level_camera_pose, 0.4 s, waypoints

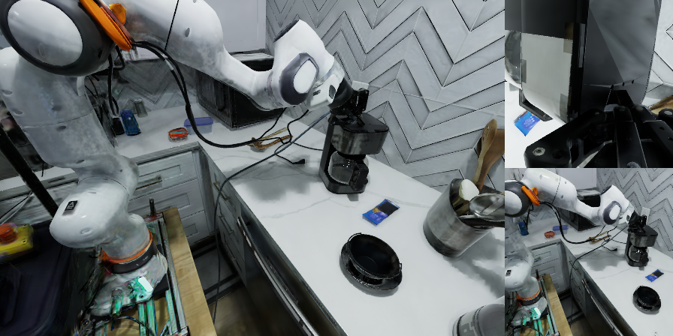R 318 252 590, 71 69 12, 68 -73 11, 1. Camera 519, -1 57 82, 100 2 0
R580563398571569512568427511001

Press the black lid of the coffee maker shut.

R572552396571570512569428512041
